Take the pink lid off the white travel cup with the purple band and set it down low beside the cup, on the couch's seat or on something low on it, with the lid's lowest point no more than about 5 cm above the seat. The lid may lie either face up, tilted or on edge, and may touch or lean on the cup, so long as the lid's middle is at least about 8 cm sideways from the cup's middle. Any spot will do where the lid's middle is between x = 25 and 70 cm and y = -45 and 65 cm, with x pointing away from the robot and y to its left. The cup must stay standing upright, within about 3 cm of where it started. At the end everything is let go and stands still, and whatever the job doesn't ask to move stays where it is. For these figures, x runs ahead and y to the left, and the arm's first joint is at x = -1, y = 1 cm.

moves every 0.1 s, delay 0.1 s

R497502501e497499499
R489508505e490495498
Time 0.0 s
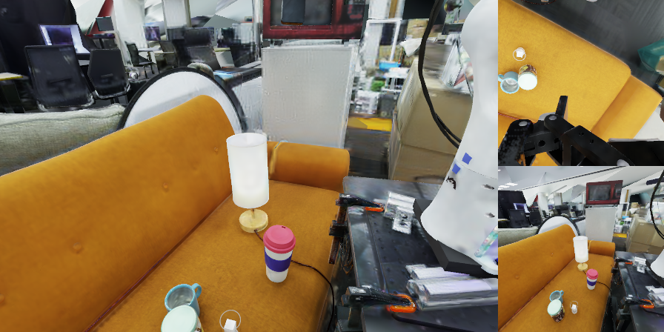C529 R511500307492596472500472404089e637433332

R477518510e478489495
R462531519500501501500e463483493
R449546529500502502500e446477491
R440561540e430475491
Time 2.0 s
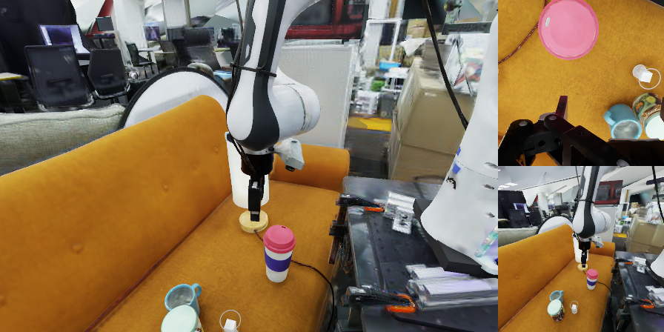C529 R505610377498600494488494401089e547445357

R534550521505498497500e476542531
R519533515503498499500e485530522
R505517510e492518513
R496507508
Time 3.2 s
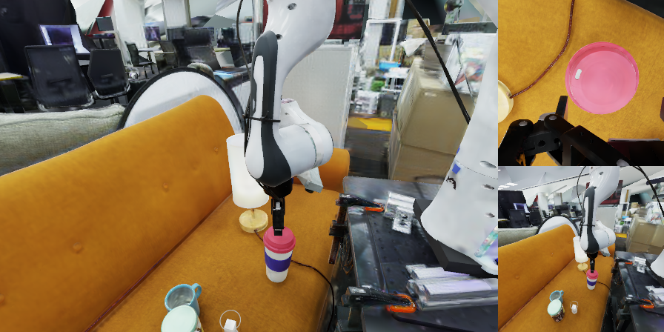C529 R517626384502600499489500401089e539458367

hold
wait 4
R501506502
R501513503500499499500
R502520503
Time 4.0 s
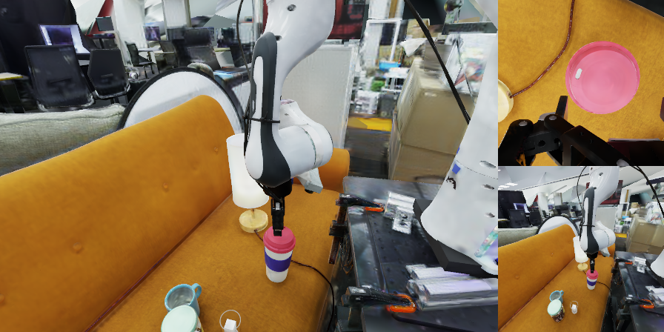C529 R517627384502600499489500401089e539459368

R502525504
R502528504
R501529503
R499527502
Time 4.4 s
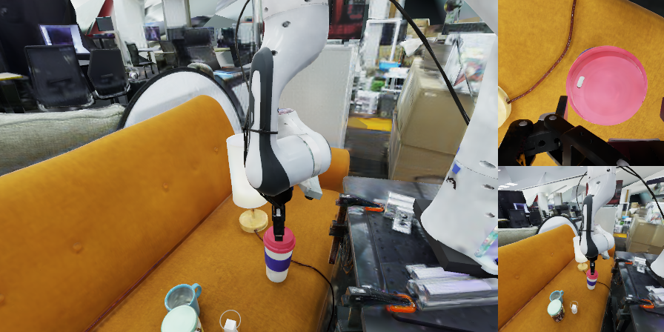C529 R518632385503600500489500401089e536464370

R498524501
R498518501
R498514501
R498509501
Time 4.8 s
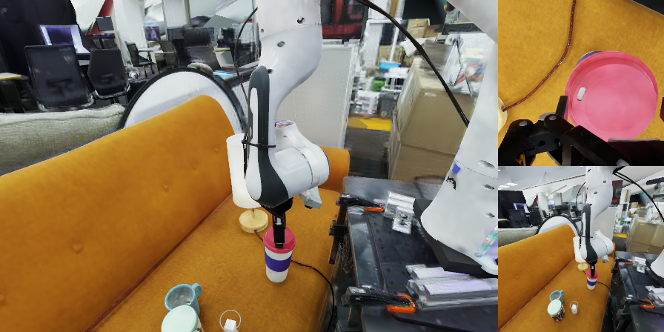C529 R518639385503600500489500401089e534471373

R497505501
R497503501
R498501500
R498501500499499501460
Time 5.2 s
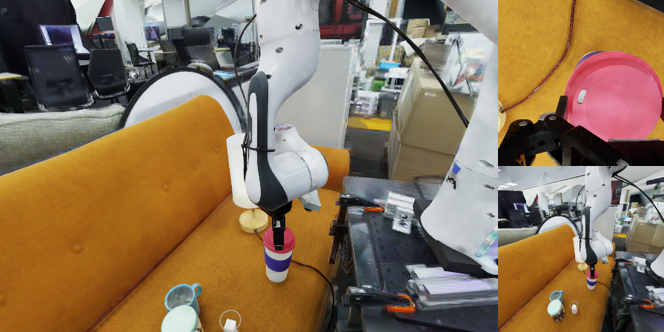C529 R518641385503600500489500401089e534472374

R499501500499499500460
R500501500499499500460
R500500499499500500460
R501496499499500500460
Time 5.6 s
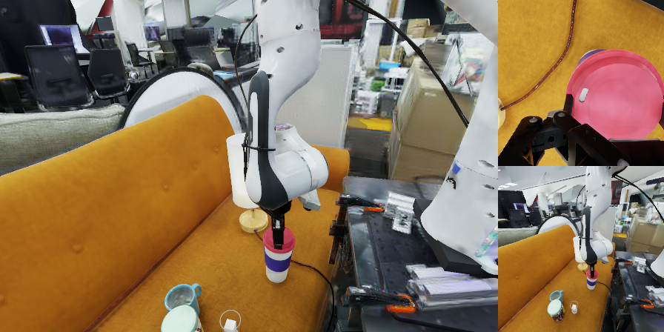C529 R517641385502600500490500401078e534472374

R501491499499500500460
R500483499
R500474499
R500466498
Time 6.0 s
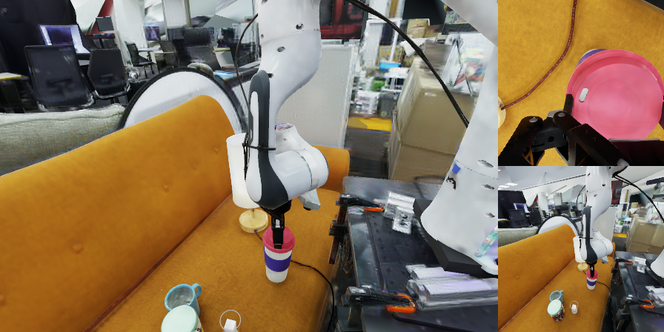C529 R517640386502600500490500401078e535472375

R501459497
R503465495
R505473494
R508481493498501497490
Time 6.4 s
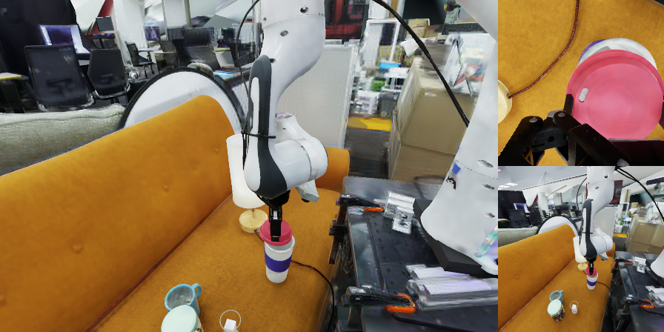C529 R515634387500600500490500400078e537467373

R509487493499501497490
R509490494499501497490
R506491495
R503492497
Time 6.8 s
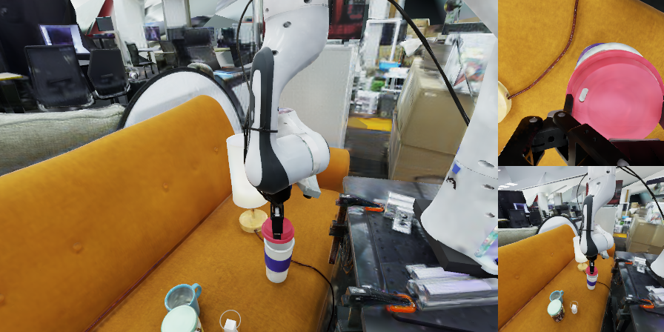C529 R517631386502600499491499400078e537463371

R501495498
R500497500
hold
R500502501
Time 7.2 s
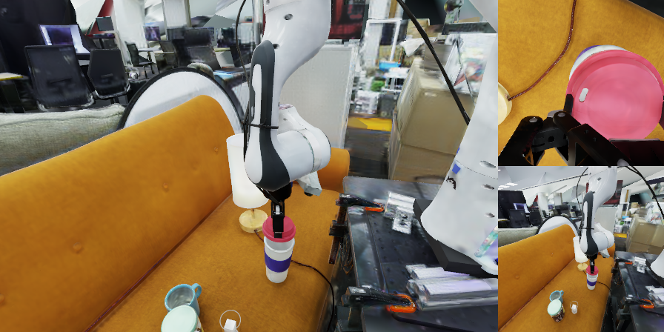C529 R517629385503600499490499401078e538461369

R500503501
R499503501
R499503500
R499503500
R499503500
R499503500
R499503500
R499503500
R499502501
R498502501
R498501501
R498501501
R498501501
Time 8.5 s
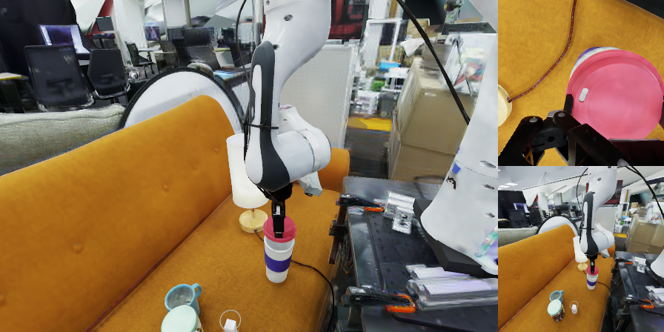C529 R517630385503600499490499401078e538461369

hold
hold
hold
hold
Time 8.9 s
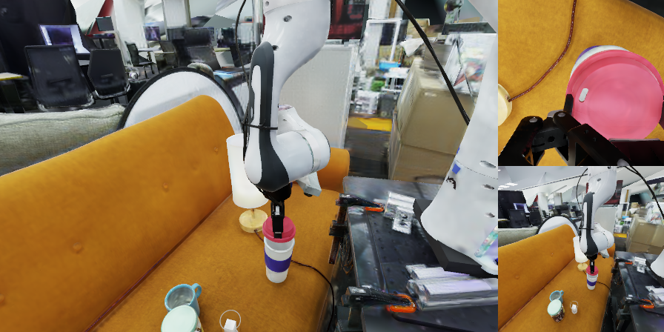C529 R517630385503600499490499401078e537462369

hold
R489498503
R478496506
R465495509
R457494510499500498490
R458493509
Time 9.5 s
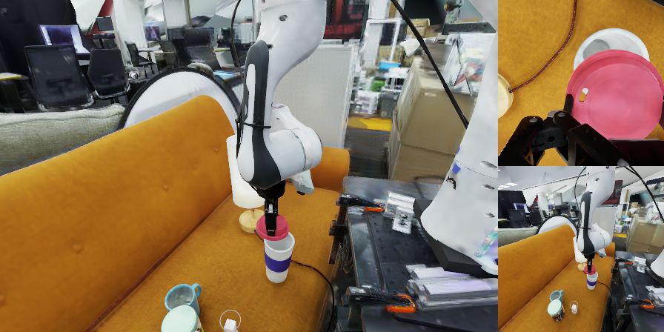C529 R511629387502600499490499401078e536462367

R455494508
R455496509
R454499510
R467502509
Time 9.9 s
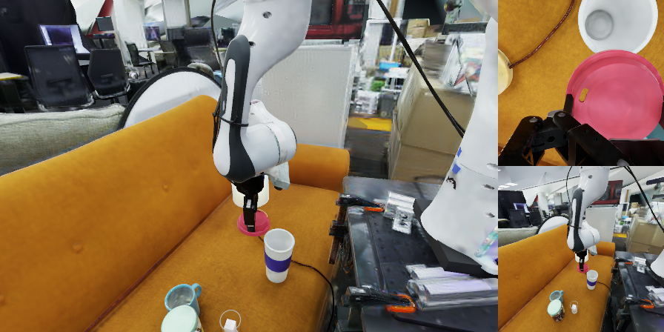C529 R497627390502600498489498401078e533462361

R467509510
R466514511500499497490
R461518512500499496490
R468515510501499497490
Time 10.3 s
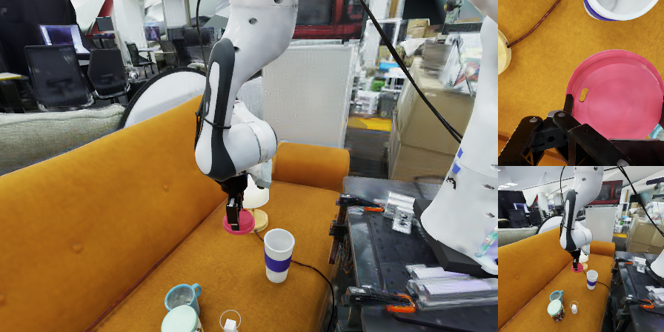C529 R487628392502600497489497401078e529466358

R470523510501499497490
R472530509501499497490
R471537509501499497490
R477530509501499497490
